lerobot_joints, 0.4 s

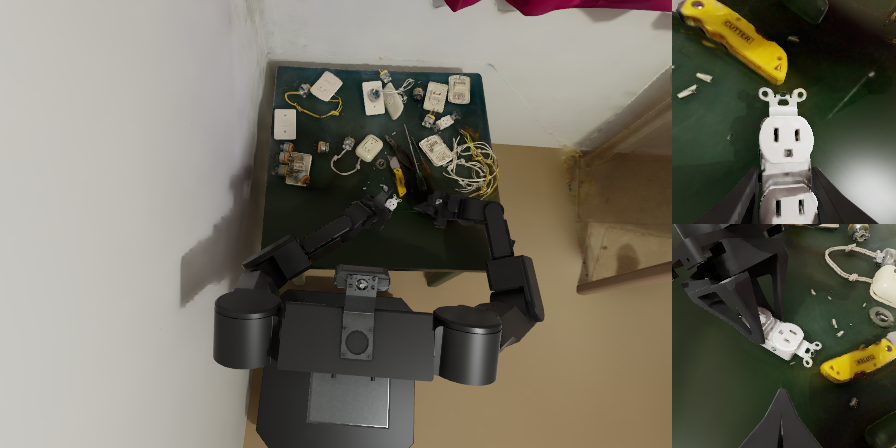R joints -22 38 20 -79 -18 71 13, 409 -195 72, 21 80 -57, 98 -16 14, 0. L joints 25 -6 -57 85 33 14 -52, 410 -101 24, 39 -53 -76, -66 -73 17, 35. Camera -12 46 1195, 30 1 -96, 7 -100 1
{"right_j1.pos": -21.6, "right_j2.pos": 37.7, "right_j3.pos": 20.4, "right_j4.pos": -79.0, "right_j5.pos": -17.8, "right_j6.pos": 70.5, "right_j7.pos": 12.7, "right_grip.pos": 0, "left_j1.pos": 25.0, "left_j2.pos": -6.3, "left_j3.pos": -56.6, "left_j4.pos": 85.2, "left_j5.pos": 33.2, "left_j6.pos": 14.1, "left_j7.pos": -52.0, "left_grip.pos": 35}

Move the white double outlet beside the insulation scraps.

{"right_j1.pos": -21.6, "right_j2.pos": 37.7, "right_j3.pos": 20.4, "right_j4.pos": -79.0, "right_j5.pos": -17.8, "right_j6.pos": 70.5, "right_j7.pos": 12.7, "right_grip.pos": 0, "left_j1.pos": 25.0, "left_j2.pos": -6.4, "left_j3.pos": -56.6, "left_j4.pos": 85.2, "left_j5.pos": 33.2, "left_j6.pos": 14.1, "left_j7.pos": -52.0, "left_grip.pos": 27}
